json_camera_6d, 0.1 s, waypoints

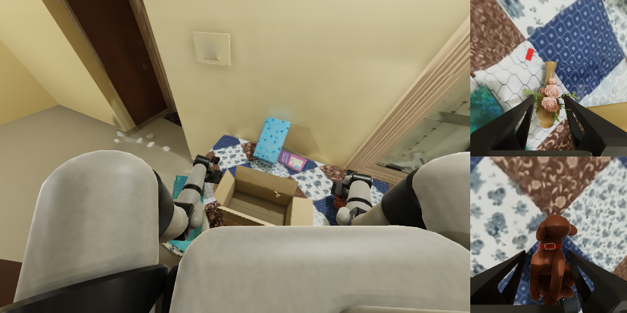R 566 201 777, 26 40 88, 88 29 -38, 75. L -98 140 841, 34 46 82, 92 4 -40, 52. Base. Camera 746, 0 -70 -72
{"right": {"position": [0.566, 0.201, 0.777], "rotation": [0.405, -0.872, 0.276, 0.878, 0.287, -0.383], "gripper": 0.075}, "left": {"position": [-0.098, 0.140, 0.841], "rotation": [0.215, -0.888, 0.407, 0.917, 0.041, -0.396], "gripper": 0.052}, "base": [0.000, 0.000, 0.000]}

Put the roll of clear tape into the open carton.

{"right": {"position": [0.566, 0.200, 0.774], "rotation": [0.412, -0.868, 0.276, 0.874, 0.291, -0.388], "gripper": 0.076}, "left": {"position": [-0.095, 0.136, 0.837], "rotation": [0.216, -0.887, 0.408, 0.917, 0.042, -0.396], "gripper": 0.053}, "base": [-0.001, 0.000, -0.001]}
